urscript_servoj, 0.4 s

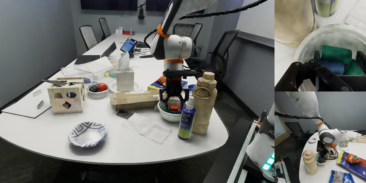R joints 18 24 -29 -135 32 126 8, 378 -36 55, -36 32 -88, 72 70 -4, 68. Camera 71 567 467, 60 -66 -44, -73 -68 3
servoj([0.3175, 0.4204, -0.5127, -2.3573, 0.5578, 2.1918, 0.1350])
rq_move(54)

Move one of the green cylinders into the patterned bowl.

servoj([0.3142, 0.4293, -0.5014, -2.3618, 0.5703, 2.2008, 0.1296])
